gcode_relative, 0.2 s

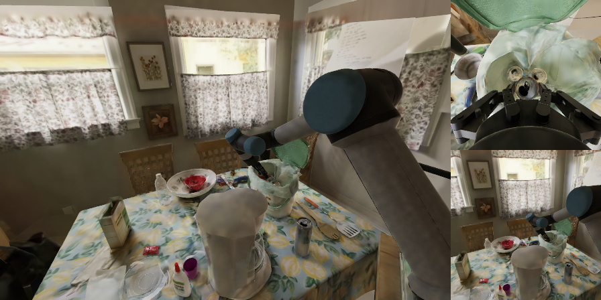R 639 -245 203, -27 -48 -83, -86 51 -1, 54. Camera 236 471 663, 63 -69 -36, -75 -66 -7

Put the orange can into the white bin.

G91 G1 X-0.2 Y-0.8 Z-7.9 A0.0 B0.0 C0.0 S54.0
